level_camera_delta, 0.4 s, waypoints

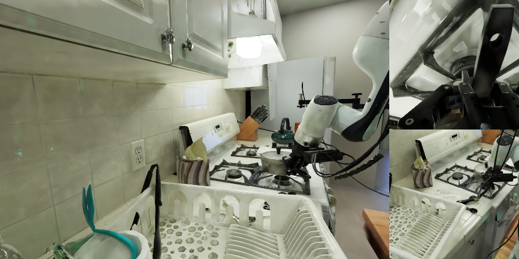R 407 325 777, -9 91 41, -98 0 -21, 26. Camera 373, -1 16 99, 100 4 0

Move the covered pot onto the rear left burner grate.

R499498499500500500474
